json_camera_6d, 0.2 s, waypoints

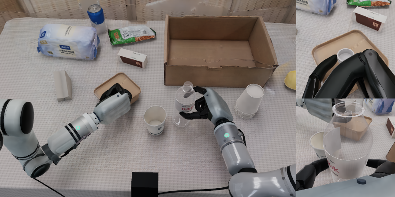R 109 22 733, -88 -1 48, 29 -81 51, 55, tips -1 97 122, -13 140 143, -18 80 87, -32 84 75, -49 86 65. L -110 -26 799, -12 -37 92, 98 -18 5, 26, tips 16 95 117, 41 119 142, 31 82 79, 47 86 69, 60 82 58. Camera 729, -4 -55 -84
{"right": {"position": [0.109, 0.022, 0.733], "rotation": [-0.379, -0.589, -0.714, 0.291, -0.808, 0.512], "gripper": 0.055, "thumb": [-0.001, 0.097, 0.122], "index": [-0.013, 0.140, 0.143], "middle": [-0.018, 0.080, 0.087], "ring": [-0.032, 0.084, 0.075], "little": [-0.049, 0.086, 0.065]}, "left": {"position": [-0.110, -0.026, 0.799], "rotation": [-0.142, -0.913, -0.383, 0.983, -0.176, 0.055], "gripper": 0.026, "thumb": [0.016, 0.095, 0.117], "index": [0.041, 0.119, 0.142], "middle": [0.031, 0.082, 0.079], "ring": [0.047, 0.086, 0.069], "little": [0.060, 0.082, 0.058]}}

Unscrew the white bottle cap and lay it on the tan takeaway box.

{"right": {"position": [0.109, 0.022, 0.733], "rotation": [-0.381, -0.587, -0.714, 0.290, -0.809, 0.511], "gripper": 0.009, "thumb": [-0.001, 0.097, 0.122], "index": [-0.013, 0.139, 0.143], "middle": [-0.018, 0.080, 0.087], "ring": [-0.032, 0.084, 0.075], "little": [-0.049, 0.086, 0.065]}, "left": {"position": [-0.110, -0.021, 0.805], "rotation": [-0.130, -0.912, -0.389, 0.983, -0.170, 0.070], "gripper": 0.000, "thumb": [0.016, 0.095, 0.117], "index": [0.041, 0.118, 0.142], "middle": [0.031, 0.082, 0.079], "ring": [0.047, 0.086, 0.069], "little": [0.060, 0.082, 0.058]}}
